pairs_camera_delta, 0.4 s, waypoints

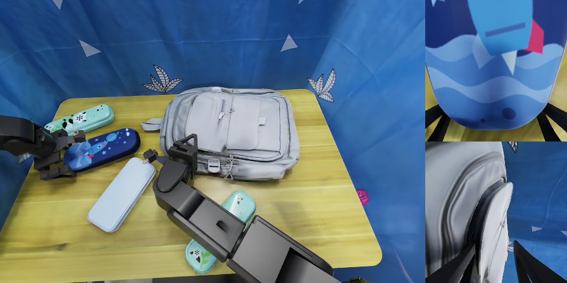R -56 3 556, 29 -67 69, 7 -70 -71, 43. L -447 63 595, 8 47 88, 41 79 -46, 99. Base. Camera 558, -1 -50 -87

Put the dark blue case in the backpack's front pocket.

R: position x=+0 y=-4 z=-12 rotation rx=-0.2 ry=+0.5 rz=-0.1 grip=+1 | L: position x=+0 y=+0 z=+0 rotation rx=+0.0 ry=-0.1 rz=+0.1 grip=+1 | base forward=+0 left=+0 turn_left=+0.0
